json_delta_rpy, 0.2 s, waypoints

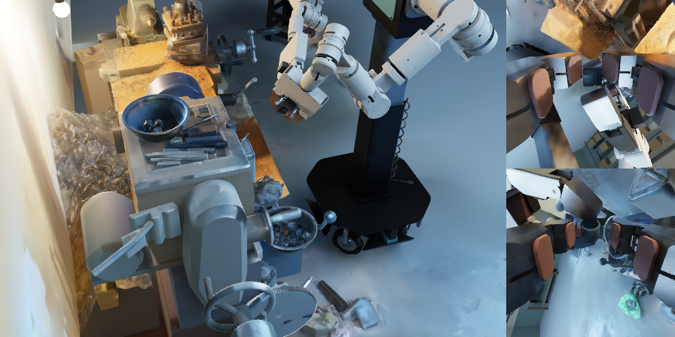R 518 234 1023, 39 87 -31, 25 -42 -87, 62. L 535 247 1014, 2 -62 -79, 57 -64 52, 27. Base. Head 0 35. Camera 1117 1811 2258, -21 -71 -67, -96 29 0

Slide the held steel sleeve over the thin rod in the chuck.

{"right": {"position": {"x": 0.7, "y": 1.7, "z": -0.5}, "grip": 0.60}, "left": {"position": {"x": -0.1, "y": 0.0, "z": -0.1}}}
